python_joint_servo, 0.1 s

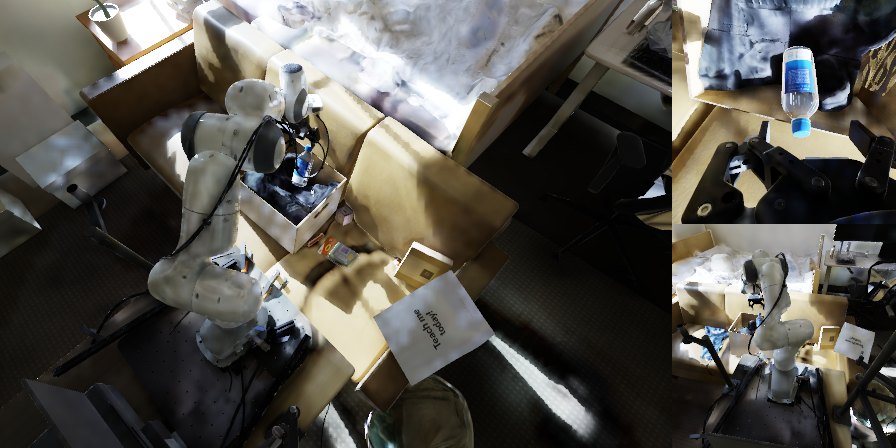R joints 28 46 3 -89 -4 134 19, 605 354 23, 0 -2 -100, -27 96 -2, 88. Camera 47 -350 1056, 33 31 -89, 68 -73 0
arm.servo_j([0.485, 0.795, 0.061, -1.561, -0.076, 2.340, 0.331])
arm.gripper.move(0.088)

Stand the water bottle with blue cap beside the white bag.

arm.servo_j([0.486, 0.822, 0.060, -1.529, -0.066, 2.335, 0.330])
